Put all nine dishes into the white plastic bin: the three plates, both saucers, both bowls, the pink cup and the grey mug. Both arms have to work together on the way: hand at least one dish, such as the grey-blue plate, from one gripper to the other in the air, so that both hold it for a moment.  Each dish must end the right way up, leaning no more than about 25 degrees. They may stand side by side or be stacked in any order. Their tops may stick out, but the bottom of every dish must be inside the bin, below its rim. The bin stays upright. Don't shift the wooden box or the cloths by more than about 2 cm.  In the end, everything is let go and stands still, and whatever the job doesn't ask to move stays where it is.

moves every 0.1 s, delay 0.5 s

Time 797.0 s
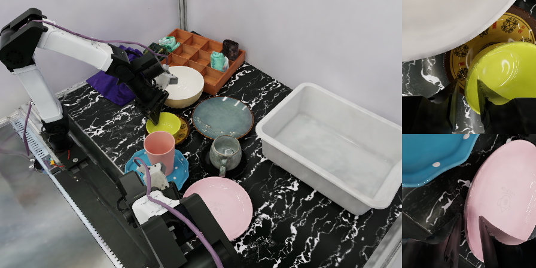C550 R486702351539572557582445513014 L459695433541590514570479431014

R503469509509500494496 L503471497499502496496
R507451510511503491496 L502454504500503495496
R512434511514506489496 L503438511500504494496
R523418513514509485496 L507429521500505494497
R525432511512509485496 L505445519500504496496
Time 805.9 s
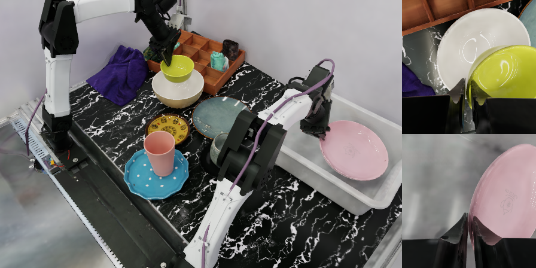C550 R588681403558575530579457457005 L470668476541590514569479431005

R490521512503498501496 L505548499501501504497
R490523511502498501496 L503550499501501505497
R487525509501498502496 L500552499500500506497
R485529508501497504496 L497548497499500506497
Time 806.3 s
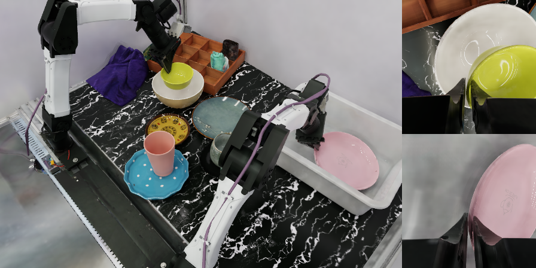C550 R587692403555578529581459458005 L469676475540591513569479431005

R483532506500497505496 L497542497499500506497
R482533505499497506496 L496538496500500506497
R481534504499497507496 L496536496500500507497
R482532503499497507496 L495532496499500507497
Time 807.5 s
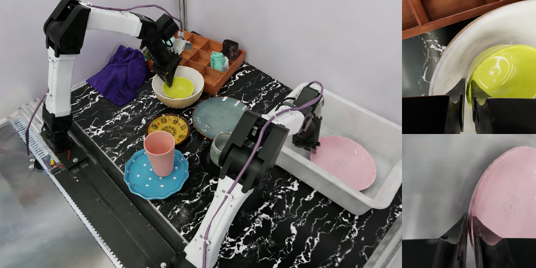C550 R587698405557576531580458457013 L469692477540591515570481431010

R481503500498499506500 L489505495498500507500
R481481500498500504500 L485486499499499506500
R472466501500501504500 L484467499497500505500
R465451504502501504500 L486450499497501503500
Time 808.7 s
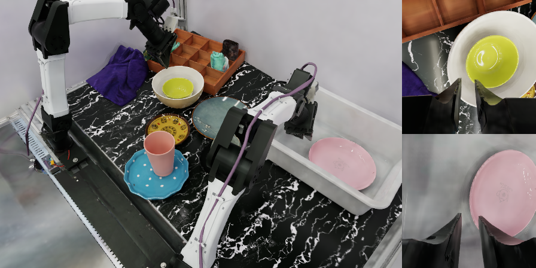C550 R576681406557575535580461454023 L464670478546586522569481430018

R446491482503503508500 L457506491505498503500
R455492487503502507500 L467506494504498503500
R455492486504502506500 L469506494504499503500
R455497484503503507500 L470511493502499504500
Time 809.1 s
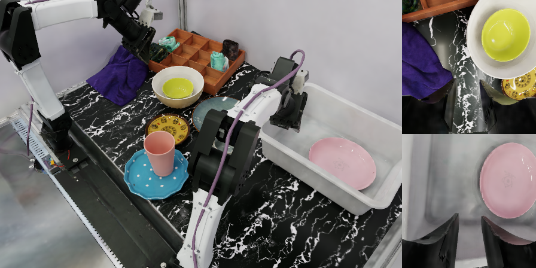C550 R564671404556573539579467448030 L449663475546583531571486431030

R448501480502503507500 L462516489500498505500
R457501485502502506500 L470514492499498505500
R456499485503502506500 L474512492500499504500
R457500482503503506500 L476514492499499505500
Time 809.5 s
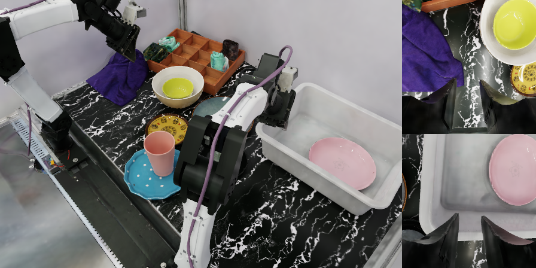C550 R553665402555572542579472445030 L438658472547579539573490432030

R451502478503503507500 L472517492499499505500
R459505482501502506500 L478516494498498505500
R458503482502502506500 L481516495498499504500
R458505481501503506500 L484518495496500505500
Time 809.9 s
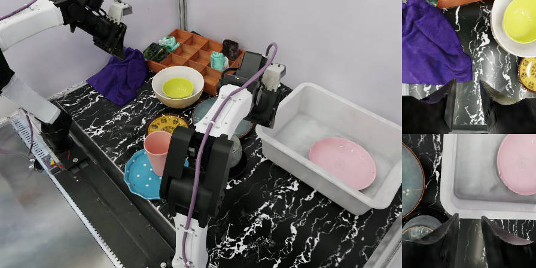C550 R543660400554571546579477443030 L429655471548575546575493434030

R451508477501503506500 L481519495496499505500
R446505476502502506500 L485519496496499505500
R447503475503503506500 L491521495495500505500
R451504474503504506500 L495524495493500505500
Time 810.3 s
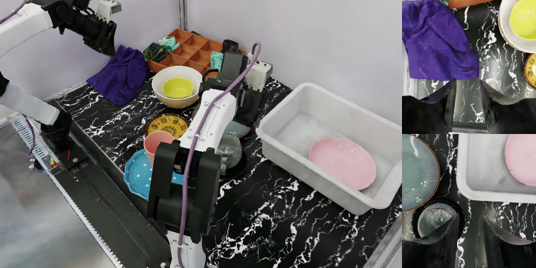C550 R532655397553568550578483441030 L423652470548572551576496435030

R451508475503504506500 L496526496492500505500
R452512475503504505500 L496526496492500505500
R453513476502504505500 L496525497492500505500
R454515477503504505500 L496524497492499505500
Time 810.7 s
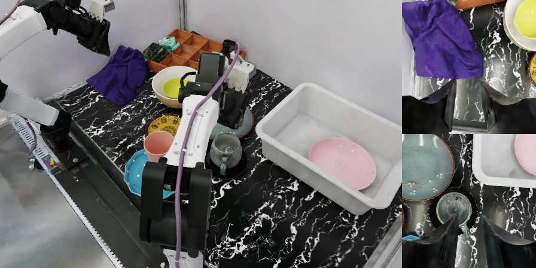C550 R519651394552565555579489439030 L419651470548569554576498435030

R455516478503504504500 L496524497492499505500
R457520477503504504500 L496524497492499505500
R460525479502504503500 L496524497492499505500
R467528482502505503500 L496524497492499505500
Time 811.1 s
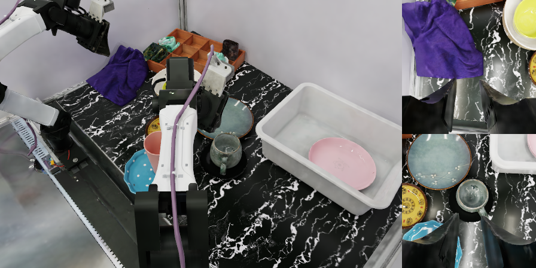C550 R504647390550562561579498439030 L419651469548569554576498435030

R474530485501505502500 L497524497493499505500
R482528487500505501500 L497522498493499505500
R489529491499504500500 L497517499495499504500
R494529494498504499500 L497509500497499503500
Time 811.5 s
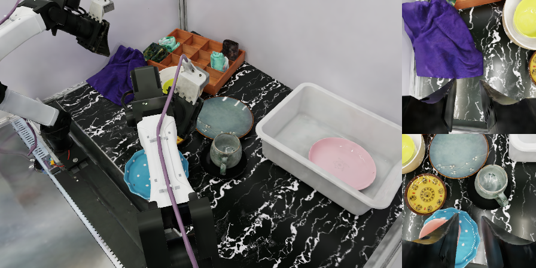C550 R489647387546558567580506440030 L419651469548569554576498435030

R497531495496503499500 L497508500498499502500
R497530496496502499500 L498508500498499502500
R496528496496501499500 L498508501498499502500
R496527496496500498500 L498507501498499502500
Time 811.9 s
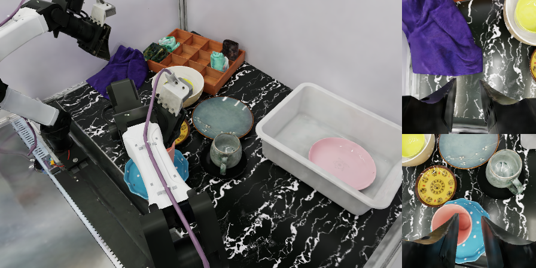C550 R480650384546556569578512439030 L419654468547572551576497435030

R496527496495500498500 L498507501498499502500
R496528495495500498500 L498507500498499502500
R497525494495500498500 L498507501498499502500
R497522493495500498500 L498507501498499502500
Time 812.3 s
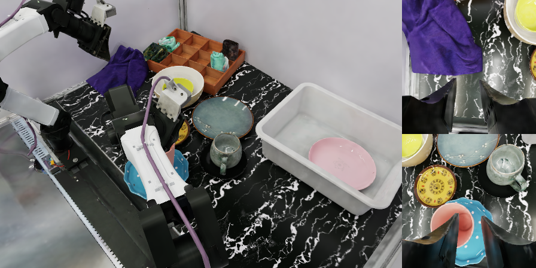C550 R479654385547555569576513437030 L419655468547573550576497435030

R498519493495500498500 L498507501498499502500
R498518493495500498500 L498507501498499502500
R498519492495500498500 L498507501498499502500
R498518492495500498500 L498507500
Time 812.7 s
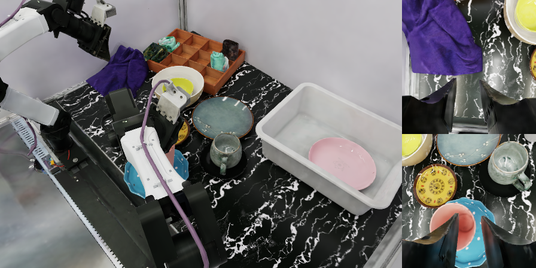C550 R479657386547555569576513437030 L419655468547573550576497435030

R498518492495500498500 L498506500
R499518492495500498500 L498504500
R499518492495500498500 L498502501
R499518492495499498500 L498502501
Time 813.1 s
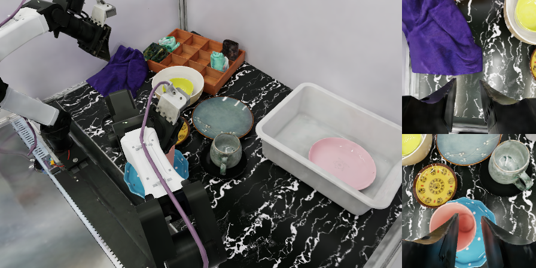C550 R479657386547555569576514437030 L419655468546573550576497435030

R499519492494499498500 L498501501
R499519491494499498500 L498501501
R499519491494500498500 L498501501
R499519491494500498500 L498501501
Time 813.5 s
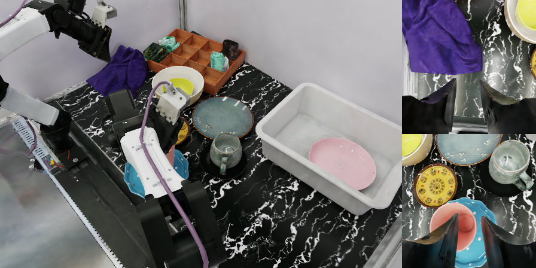C550 R479657386547555569576514437030 L419656468546574549576496435030

R499519491494499498500 L498501501
R499519491494499498500 L498501501
R499519491494499498500
R499519491494500498500
R499519491494500498500
R499517492494500498500
R499515492495499498500
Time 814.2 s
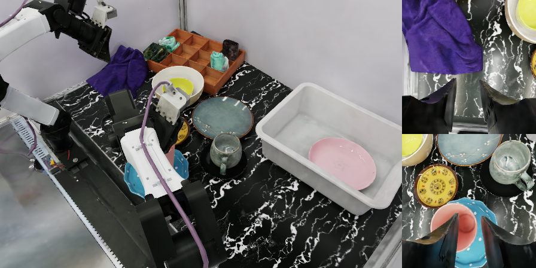C550 R479657386547555569576514437030 L419656468546574549576496435030

R499514492495499498500
R499514492495499498500
R499512493496499498500
R499512493496499498500
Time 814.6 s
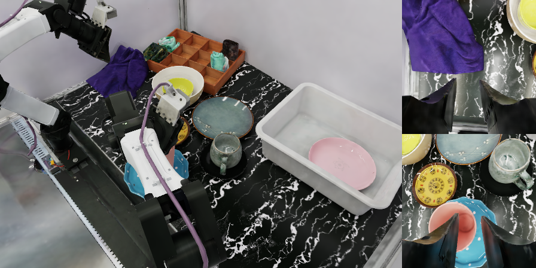C550 R479658386547555568576514436030 L418656469545574550576497436030

R499512493496499498500
R499512493496500498500
R499511493496500499500
R499510494496500499500
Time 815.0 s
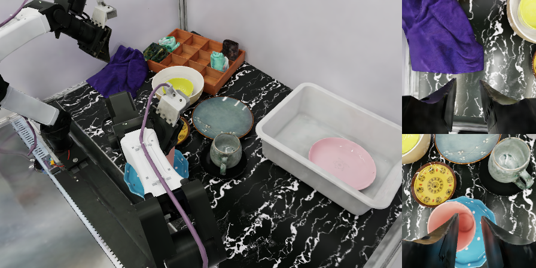C550 R479659386548556568576513436030 L418656469545574550577497436030

R501509495496500499500
R501509495496500499500
R500517494497500498500
R499524494497501497500
R499533494496501497500
R498535496497501497500
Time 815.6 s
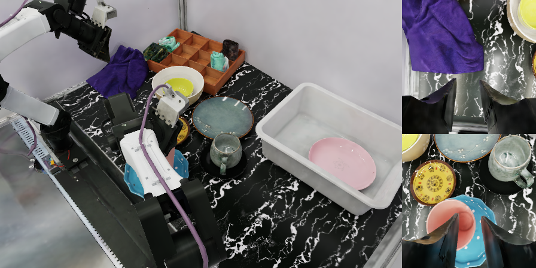C550 R478660385547556568576512437030 L418656469545574550577497436030

R499532498
R499529498
R498522500
R498518501
R498513500
R499510499
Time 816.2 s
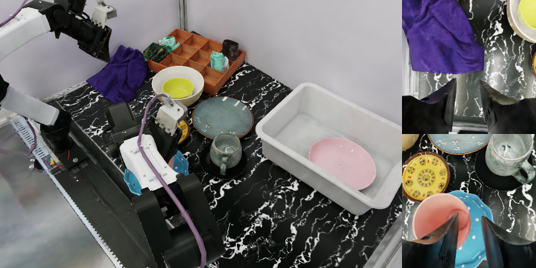C550 R478668383549557566577508436030 L418656469545574550577497436030

R499508497499501499471
R500507496498501499471
R501508496498500499480
R501509495497500499493
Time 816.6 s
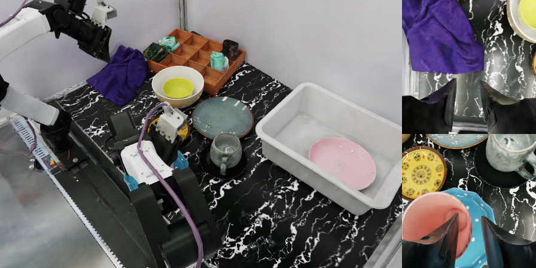C550 R478674384549557566577508436030 L418656469545574550577497436030

R501509495497500498493
R501509495497500498493
R507493496498501499493
R512476498500502499493
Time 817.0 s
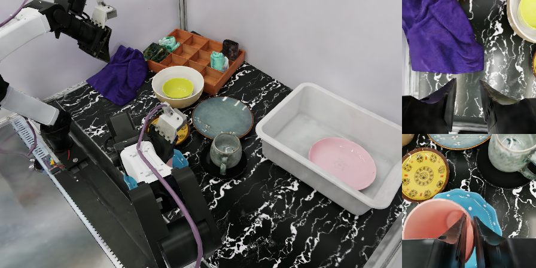C550 R477674385549556567576510436008 L418656469545574550576497436030

R521462500500500501493
R528449503500499503493
R539441507501498504493
R544442507499496503493
R548449508497495501493
R549454508495493501493
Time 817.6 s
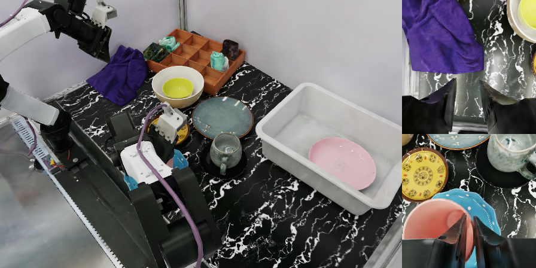C550 R478672384549556567576509436008 L418656469545574550576497436030

R544466510494492501493
R539477511493491501493
R533487514492491501494
R530492514493491501494
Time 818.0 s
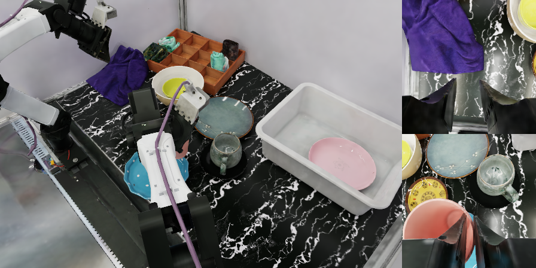C550 R492655387551554567573515433008 L418656469545574550576497436030

R532487514495492501494
R534481513498492501494
R524481511500493501494
R524482512501493501494
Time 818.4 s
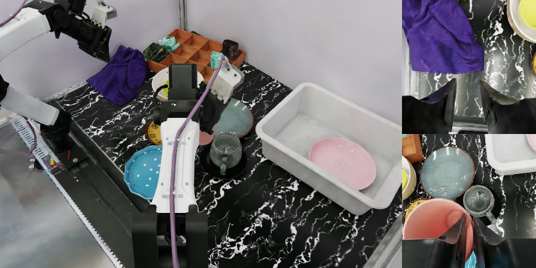C550 R510643390552556565572513431008 L418656469545574550576497436030

R525485512500493501494
R534483514501494501494
R528484512501495500494
R527486512501494500494
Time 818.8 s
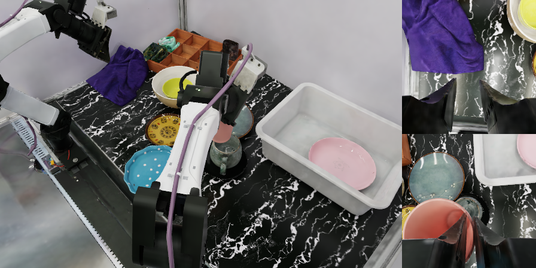C550 R522641393551559562572509432008 L418656469545574550576497436030

R527486513501493500494
R536484515502494500494
R529486512502495500494
R529489513502494500494
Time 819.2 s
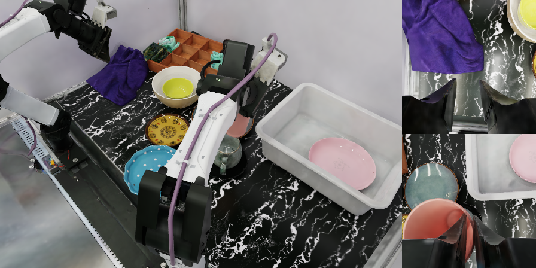C550 R533638395551560562573508432008 L418656469545574550576497436030

R528489514502493500494
R536488517503493500494
R530489514503495500494
R529494514502494500494
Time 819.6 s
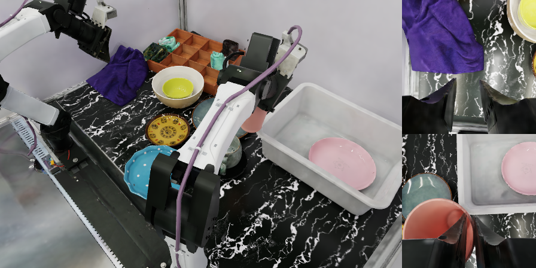C550 R544636397551560561573507432008 L418656469545574550576497436030

R529496516502494500494
R535495520503494499494
R529496516503495499494
R528499517504495499494
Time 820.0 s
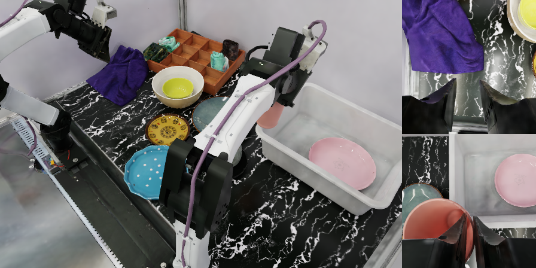C550 R555635400552560561573507432008 L418656469545574550576497436030

R527498522506494498494
R534495528508494496494
R531494526508495496494
R530500526508495496494
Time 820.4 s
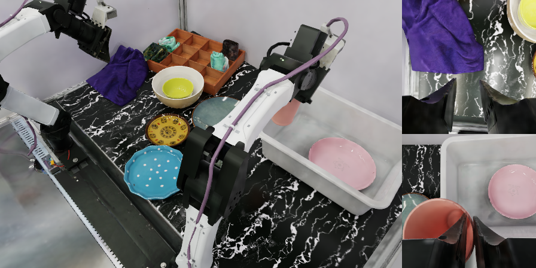C550 R566637404552560561573506432008 L418656469545574550576497436030

R528504527507495497494
R530506531508495497494
R525502527508495497494
R523508525507495498494
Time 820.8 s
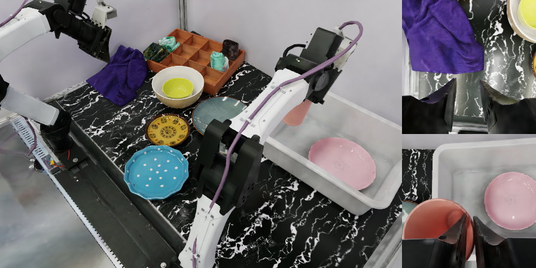C550 R575641408551560561574505433008 L418656469545574550576497436030

R522510523507495498494
R525509527508495497494
R524513526508496497494
R521513523507496498494
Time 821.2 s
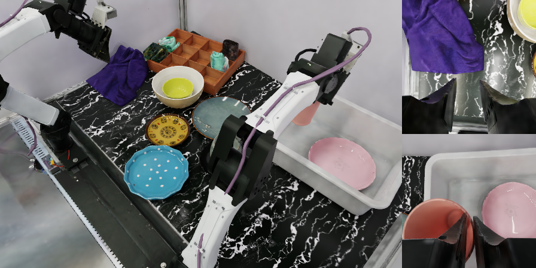C550 R583648414551560562574506433008 L418656469545574550576497436030

R517508520507496498494
R514499519507496497494
R512494517508496497494
R510491515508496497494
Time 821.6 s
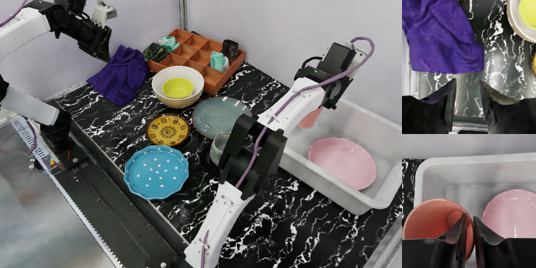C550 R589657419550560562575506434008 L418656469545574550576497436030

R509491513507496497494
R508492512507496497494
R508492512507496497494
R508493512507496498494
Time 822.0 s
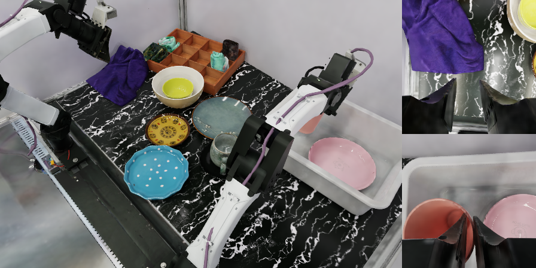C550 R593666422549561562575507434007 L418656469545574550576497436030

R508495511506496498494
R507496510506497498494
R506492509506497498494
R506487509506497498494
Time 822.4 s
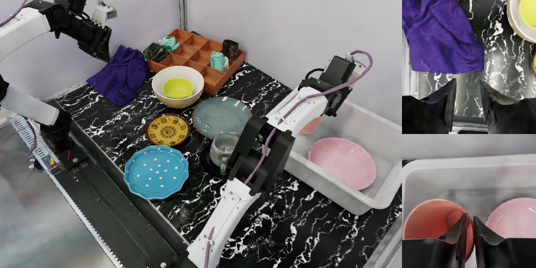C550 R594668424550560562575507434007 L418656469545574550576497436030

R505486508506497498494
R505487507506497498494
R504487507505497498494
R504487506505497498494
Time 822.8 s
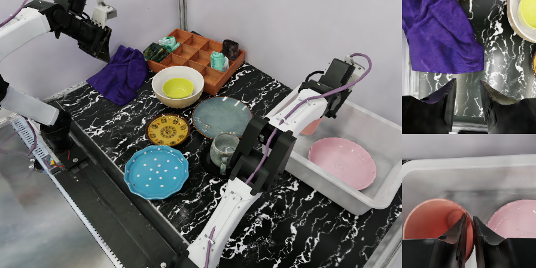C550 R595671425549560563575507434007 L418656469545574550576497436030

R504487506505497498494
R504488507505497498494
R504488506505497498494
R504487506505497498494
